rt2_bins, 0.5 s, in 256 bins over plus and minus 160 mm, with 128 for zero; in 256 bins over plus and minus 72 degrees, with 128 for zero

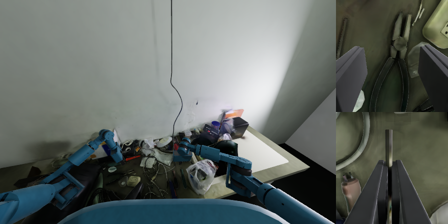R 507 -83 72, 8 9 -99, 7 -99 -8, 2. L 499 389 124, -10 -22 -97, -86 -48 20, 41. Base. Camera 54 -2 867, 85 1 -53, 0 -100 -3

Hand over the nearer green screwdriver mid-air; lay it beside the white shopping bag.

0 129 120 85 120 130 132 255 148 217 103 153 107 97 94 128 128 128
